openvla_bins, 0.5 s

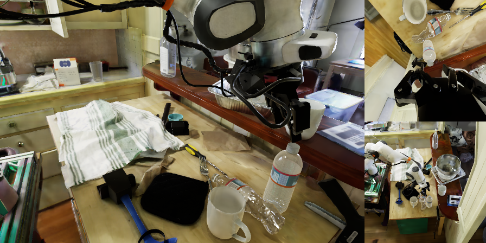R 235 20 480, 32 82 47, -10 -47 88, 65. Camera 467, 4 -89 -46

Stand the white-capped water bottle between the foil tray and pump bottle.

138 151 140 127 127 129 158
